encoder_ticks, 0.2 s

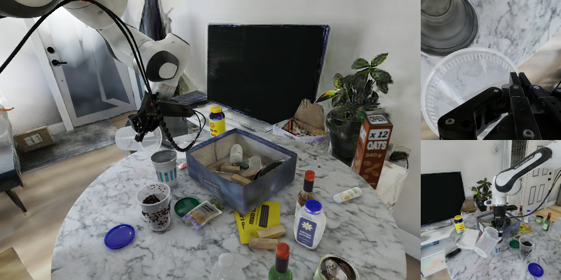R joints -11 35 30 -99 11 116 -77, 554 245 216, -36 36 -86, -93 -1 38, 5. Camera 157 -415 579, 67 58 -47, 63 -78 -7
1918,2447,2390,926,2169,3364,1171,5

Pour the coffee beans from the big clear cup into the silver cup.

1894,2453,2396,923,2199,3358,1135,0
